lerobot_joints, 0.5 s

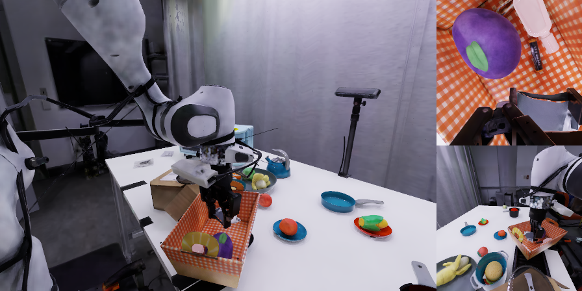R joints -10 -6 12 -153 1 147 -3, 407 10 99, -2 -2 -100, -9 100 -1, 58. Camera 117 -400 446, 56 78 -27, 80 -59 -4
{"j1.pos": -9.9, "j2.pos": -6.0, "j3.pos": 11.9, "j4.pos": -153.4, "j5.pos": 0.6, "j6.pos": 147.0, "j7.pos": -3.2, "grip.pos": 66}

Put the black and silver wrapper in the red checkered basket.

{"j1.pos": -10.0, "j2.pos": 1.0, "j3.pos": 11.8, "j4.pos": -151.4, "j5.pos": -0.1, "j6.pos": 152.7, "j7.pos": -3.3, "grip.pos": 20}
